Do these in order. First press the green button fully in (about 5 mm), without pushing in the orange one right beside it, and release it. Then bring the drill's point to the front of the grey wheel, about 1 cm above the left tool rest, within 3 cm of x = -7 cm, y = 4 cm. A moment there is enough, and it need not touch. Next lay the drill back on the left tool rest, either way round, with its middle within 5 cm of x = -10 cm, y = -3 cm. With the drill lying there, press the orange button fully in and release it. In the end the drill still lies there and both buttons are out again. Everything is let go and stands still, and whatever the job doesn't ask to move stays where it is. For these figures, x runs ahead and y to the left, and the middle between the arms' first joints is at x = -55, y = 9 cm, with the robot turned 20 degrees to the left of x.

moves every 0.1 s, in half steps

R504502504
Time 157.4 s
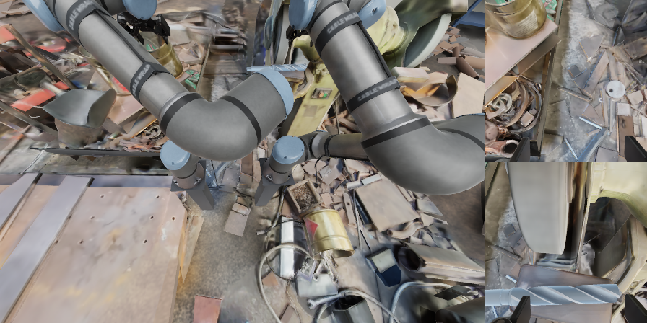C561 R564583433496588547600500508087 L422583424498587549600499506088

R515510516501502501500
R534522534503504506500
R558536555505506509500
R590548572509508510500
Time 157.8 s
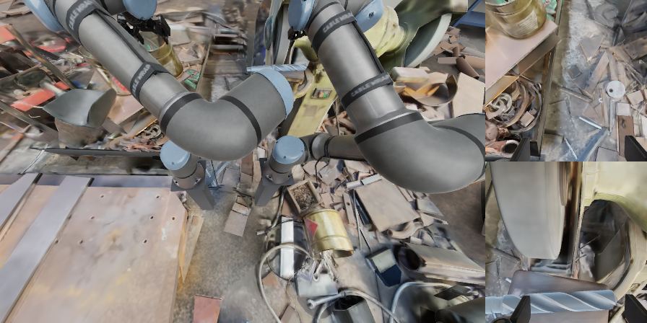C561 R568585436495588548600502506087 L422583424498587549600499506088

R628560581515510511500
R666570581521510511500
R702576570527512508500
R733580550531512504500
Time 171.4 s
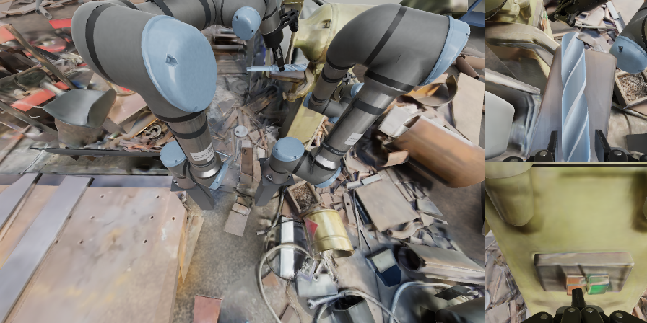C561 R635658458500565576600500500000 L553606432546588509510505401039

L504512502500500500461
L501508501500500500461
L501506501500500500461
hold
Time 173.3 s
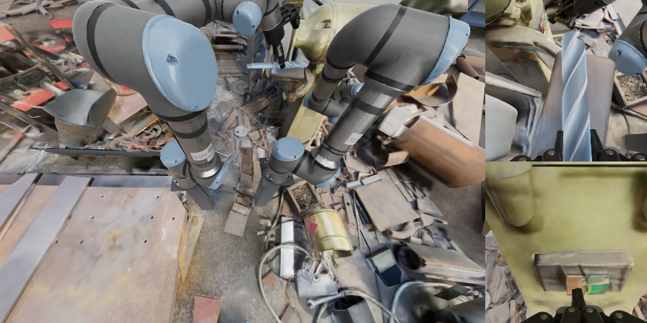C561 R635658458500565576600500500000 L553603433546588509510505401028

L500462500
L500470500
L500480500
L500486500
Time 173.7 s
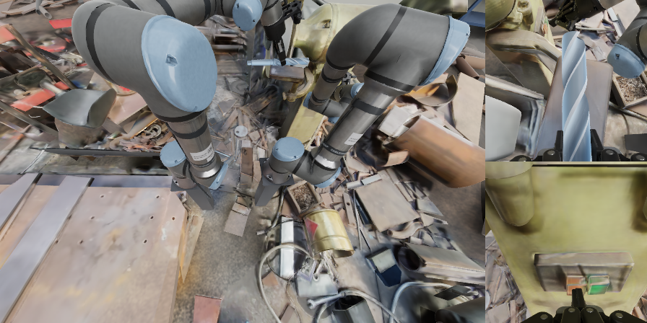C561 R635658458500565576600500500000 L553599433546588509510505401028

L500490500
L500492500
L500496500
hold
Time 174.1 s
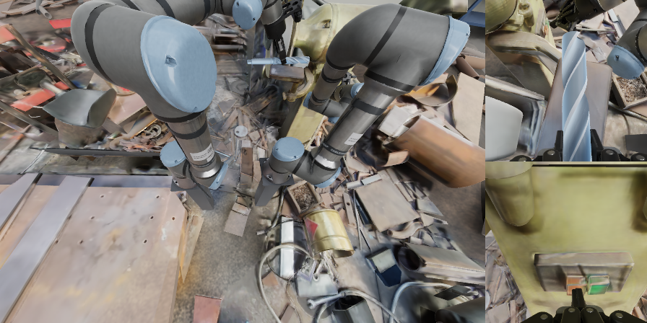C561 R635658458500565576600500500000 L553598433546588509510505401028

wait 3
L455506501500486503490
L357518495497456508490
L266534483495426513490
L287532483495432513490
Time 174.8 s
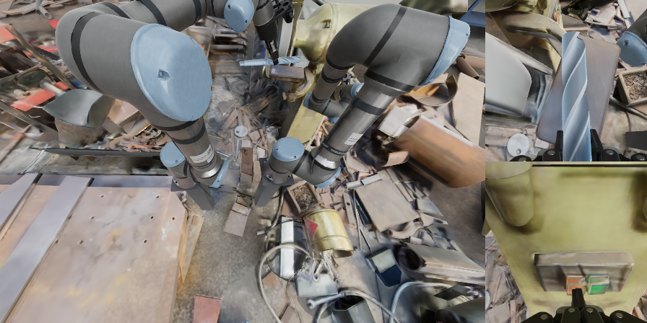C561 R635658458500565576600500500000 L540599432542589515524505403028

L297536476495434513490
L365528480497454508490
L414520486497470506490
L452512492500482503490
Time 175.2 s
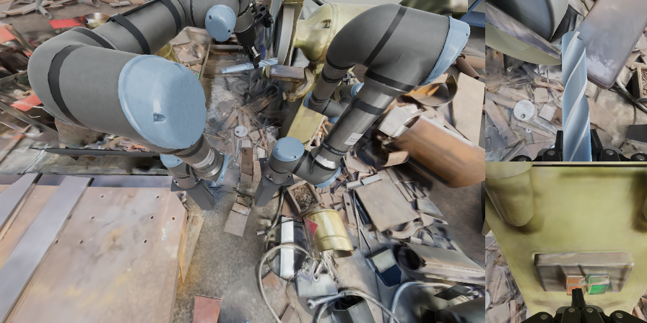C561 R635658458500565576600500500000 L521603430535591522544505410028

L475508496499492501490
L487504498
L493504498
L497502500
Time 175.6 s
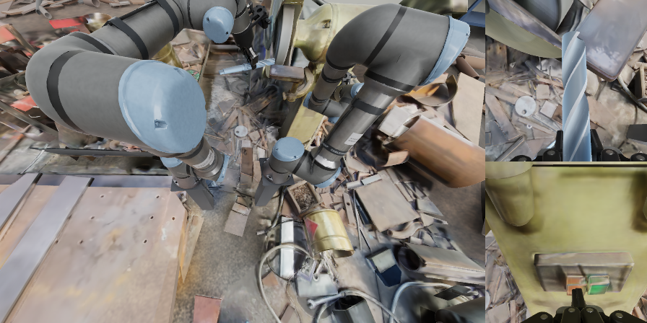C561 R635658458500565576600500500000 L519603429534591523546505412028

hold
hold
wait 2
L525496507501506499490
L586490514502524496490
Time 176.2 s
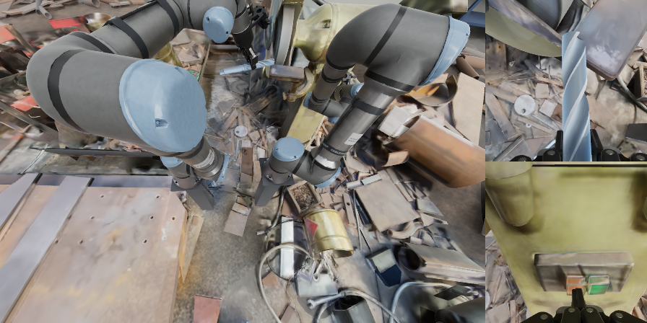C561 R635658458500565576600500500000 L519604429534591522546505411028

L666486519503548492490
L743488517505568487490
L712492510505558490490
L728500498503560489490
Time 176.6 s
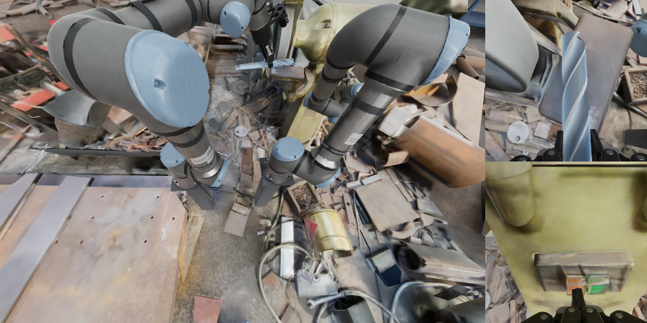C561 R635658458500565576600500500000 L542602432541590515526505403028

L692504488503550492490
L641504488502536493490
L593504489502524496490
L553502493500512497490
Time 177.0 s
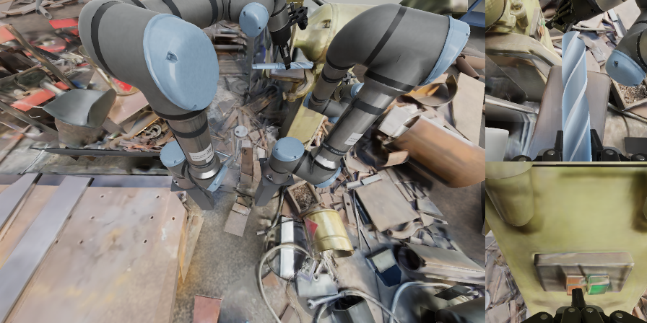C561 R635658458500565576600500500000 L560603431546589509510505401028

L527500497500506497490
L514498498
L507498499
L504498499
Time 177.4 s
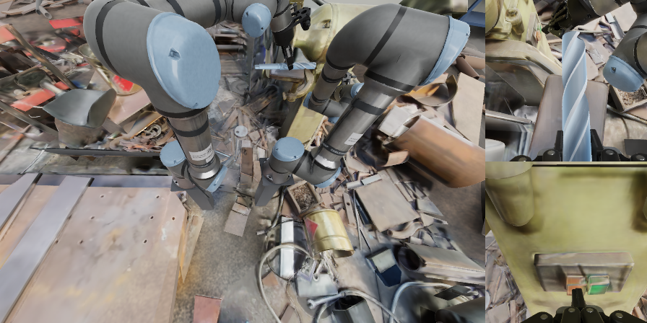C561 R635658458500565576600500500000 L562603431546588508508505400028

hold
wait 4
R500504500 L497508500
R499508501 L497516500
R500510503 L499520499
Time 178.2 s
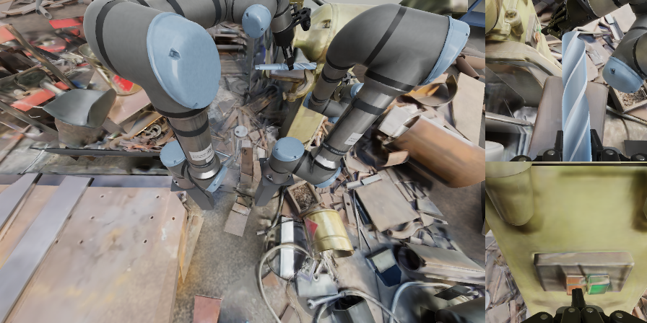C561 R635658458500564576600500500000 L563604430547588508508505400028

R500512503 L499522499
R500512503 L499520501
R500512503 L499516501
R498518504 L499512501501500501514
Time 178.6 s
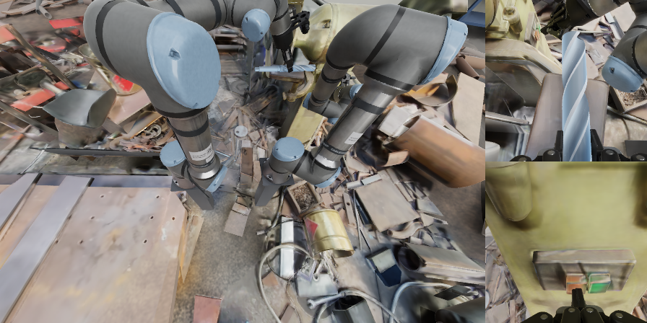C561 R635660458500565576600500500000 L562605430547588508508505400028

R500522506 L499508501500500500514
R500518506 L499506501500500500514
R500516506 L497498500500500500514
R498512504 L493492498500500500514
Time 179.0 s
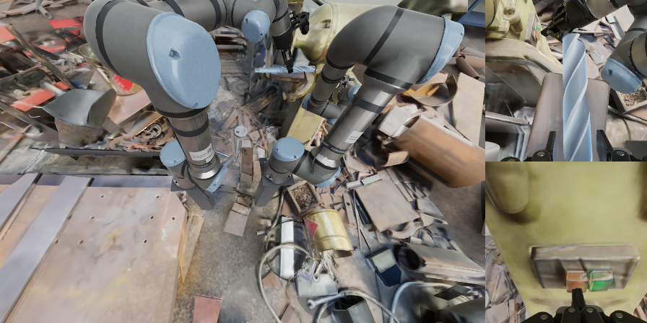C561 R635662459500565576600500500000 L562606430547588508507506400042

R500508503 L492488497
R500506503 L490488495
R500504503 L490486495
R500504503 L492486497
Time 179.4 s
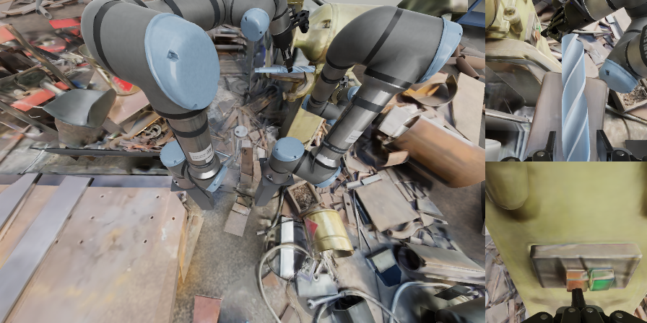C561 R635663459500565576600500500000 L562604430547588508507505400042

R500504503 L492486497
R500504503 L492486497
L492488497
L492488497
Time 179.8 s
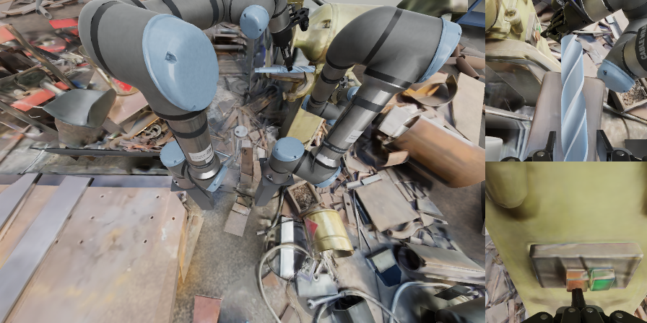C561 R635663459500565576600500500000 L561603430547588508507505400042

L493490498
R499502501 L493490498
L493492498
L494492500
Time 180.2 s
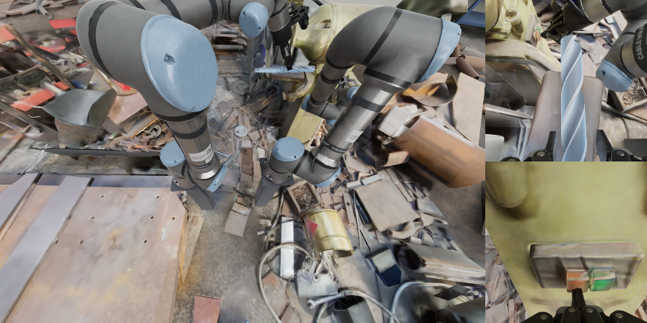C561 R635663459500564576600500500000 L560602429547588508507505400042

L496492498
L496492498
L496492498
L494492497
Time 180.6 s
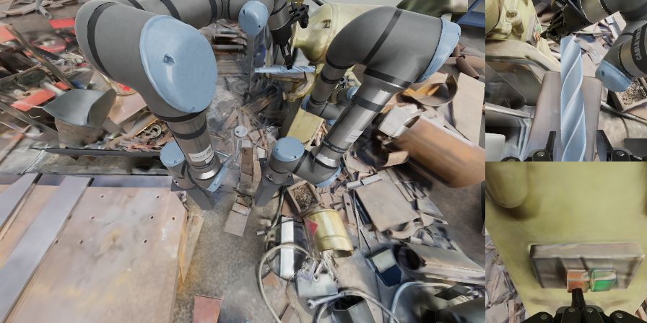C561 R635663459500564576600500500000 L560601429547588508507505400042

R501502499 L493494498
L493494498
L494494500
L496492498
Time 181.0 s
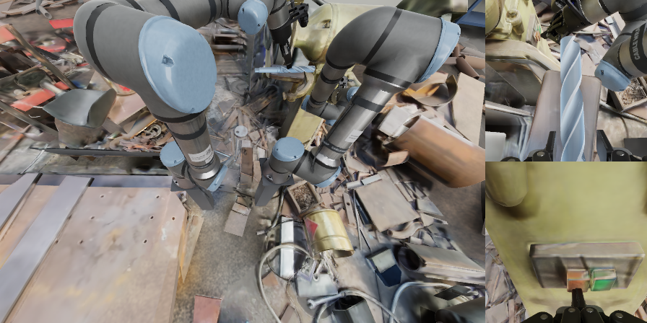C561 R635664459500565576600500500000 L559600429547588508507505400042

L496494498
L496496498
L497498500
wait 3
R500500503
R500502506
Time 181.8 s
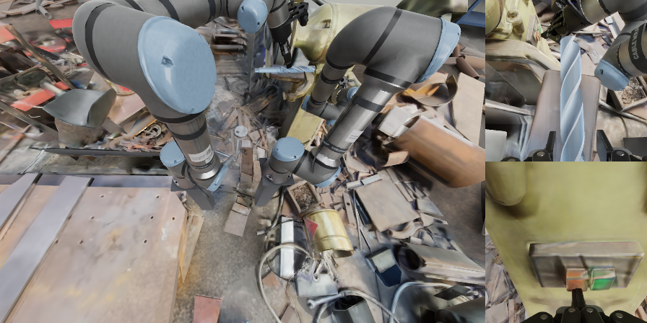C561 R635664459500565576600500500000 L559599429547588508508505400042

R498502507
R500502508
R500502508
R500502508
R500500508
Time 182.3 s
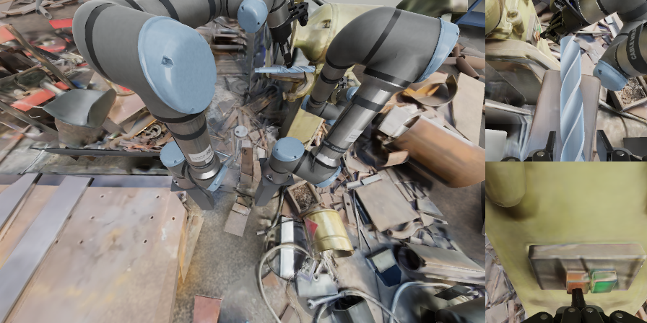C561 R635664460500565576600500500000 L559599429547588508508505400042

R500500508
R500500508
R500500508
R500500508
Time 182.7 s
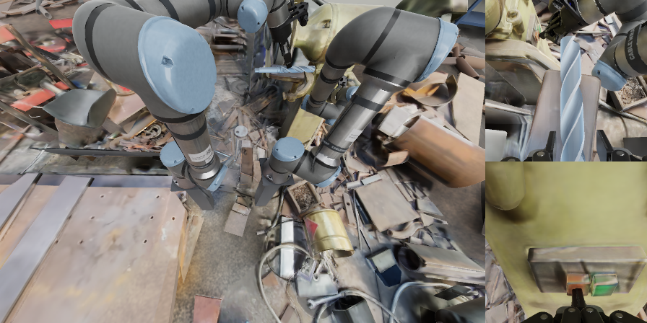C561 R635664461500564576600500500000 L559599429547588508508505400042

R501500507
R500500506
R500500506
hold
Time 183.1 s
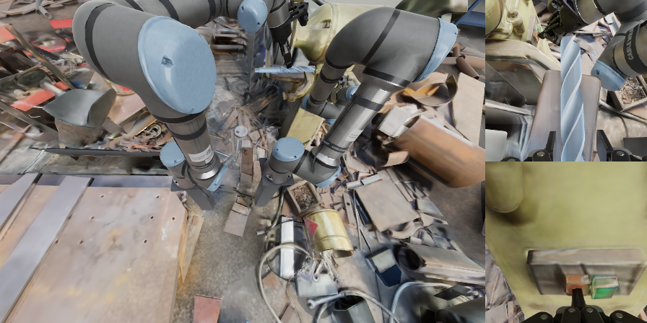C561 R635664462500565576600500500000 L559599429547588508508505400042

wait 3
R499492493 L500490494
R499486484 L501480489
R498478474500500500540 L501470483
R499474466500500500540 L500460479
R500472462500500500540 L500456476501500501540
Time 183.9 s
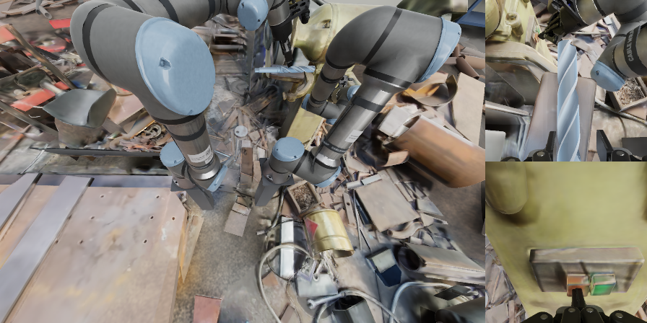C561 R635662460500565576600500500004 L559597427547588508507505400042

R499470460500500500540 L500456476501500501540
R500470459500500500540 L500456476501500501540
R500470459500500500540 L500456476500500500540
R500470459500500500540 L500454476500500500537
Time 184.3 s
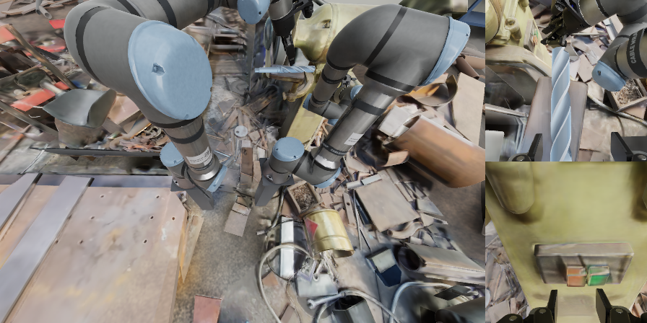C561 R635659455500565576600500500042 L559592425547588508507505400074

R500470459500500500540 L500454476500500500521
R499478469501500501540 L499464482500500500506
R500484479501500501532 L499474487500500500506
R499490487500500500517 L499484493
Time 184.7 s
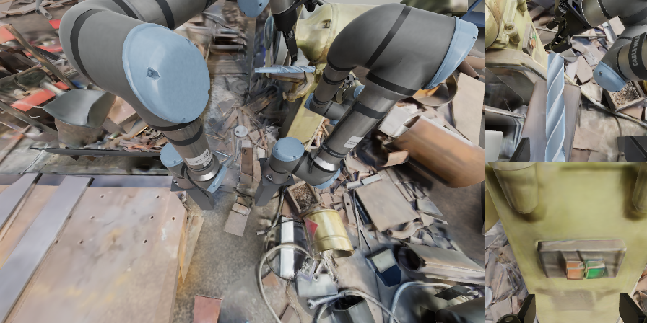C561 R635656452500564576600500500080 L559588422547588508507505400088

R500494492500500500508 L499490496
R500496494500500500506 L500494497
R499498496 L500496497
L500496497
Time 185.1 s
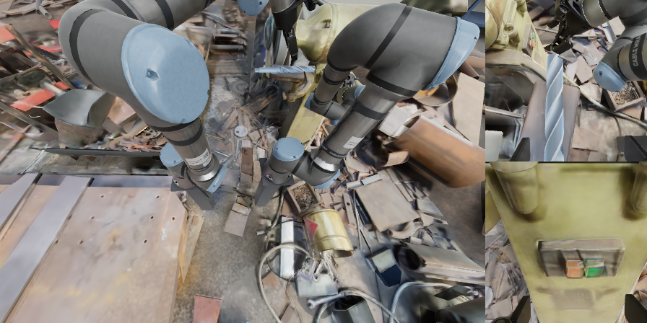C561 R635656451500565576600500500087 L559587422547588508507505400088

hold
hold
hold
hold
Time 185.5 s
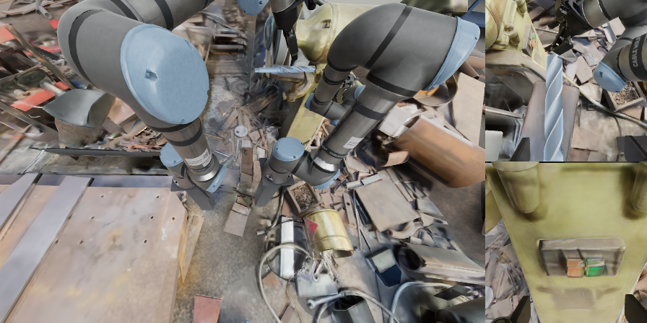C561 R635656451500565576600500500087 L559587422547588508507505400088

hold
hold
hold
hold
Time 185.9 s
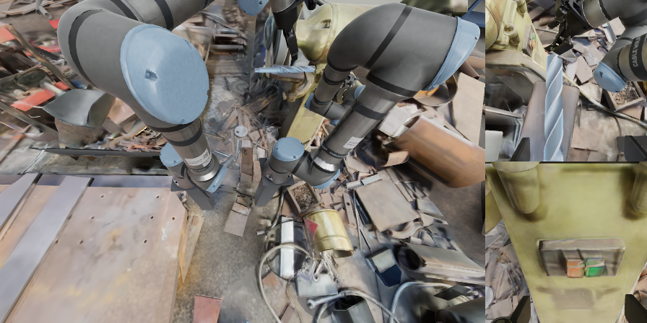C561 R635655451500564577600500500087 L559587422547588508507505400088

hold
hold
hold
hold
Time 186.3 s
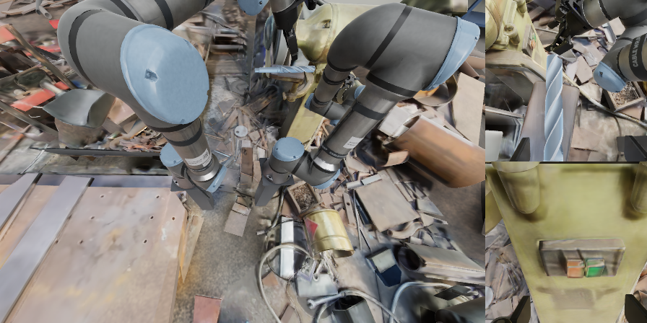C561 R635655451500564577600500500087 L559587422547588508507505400088

hold
hold
hold
hold
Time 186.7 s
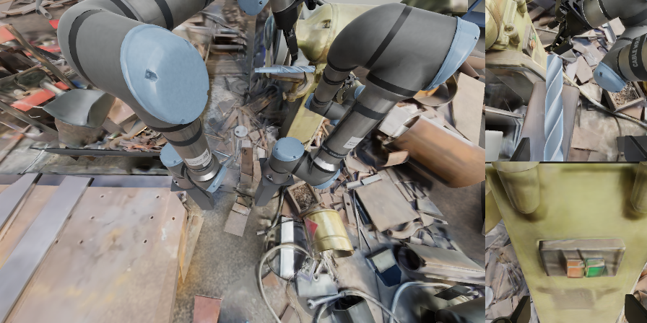C561 R635656451500564576600500500087 L559587422547588508507505400088

done
